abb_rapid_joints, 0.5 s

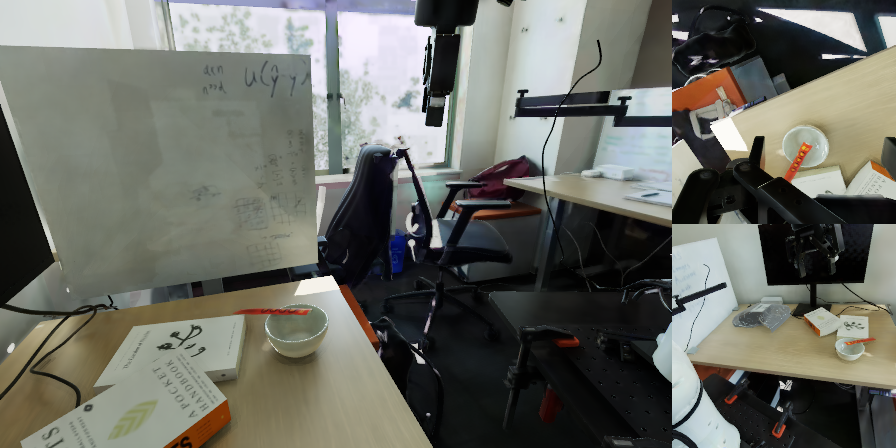R joints -9 -30 -3 -137 -12 110 0, 396 -124 454, 1 -18 -98, 15 97 -18, 88. Camera 518 370 467, 3 -94 -33, -100 -3 -1
MoveAbsJ [-8.8,-29.6,-2.5,-136.6,-12.0,110.3,0.0], vmax, fine, tool0;
g_MoveTo 87.6;

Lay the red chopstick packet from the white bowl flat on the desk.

MoveAbsJ [-9.3,-21.2,-3.6,-133.9,-11.1,115.4,1.7], vmax, fine, tool0;
